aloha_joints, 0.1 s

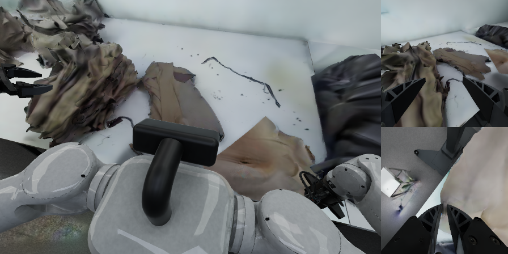R joints -22 27 3 -128 -11 -23 71, 190 -435 39, -2 -1 -100, 81 58 -2, 10. L joints 3 39 -21 -94 -59 30 -76, 263 519 328, 73 -39 -56, -48 -88 -1, 90. Camera -65 -53 718, 56 14 -82, 24 -97 0
[0.048, 0.673, -0.366, -1.648, -1.029, 0.528, -1.329, 1.00, -0.388, 0.475, 0.047, -2.232, -0.199, -0.397, 1.240, 0.11]

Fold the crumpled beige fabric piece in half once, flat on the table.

[0.048, 0.673, -0.366, -1.648, -1.029, 0.528, -1.329, 1.00, -0.360, 0.474, 0.164, -2.316, -0.145, -0.339, 1.388, 0.00]
